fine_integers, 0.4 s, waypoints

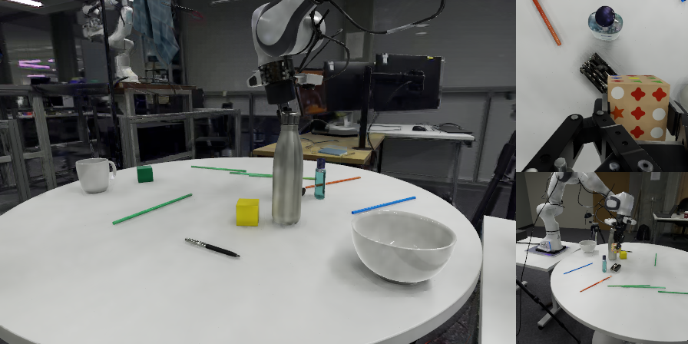R 607 -104 160, -15 -14 -98, -60 80 -2, 54. Camera 196 605 285, 57 -78 -24, -81 -59 0
60732,-10445,16026,9359,-28003,1271,5384

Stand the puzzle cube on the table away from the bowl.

67455,-6123,8923,8312,-28233,829,1360
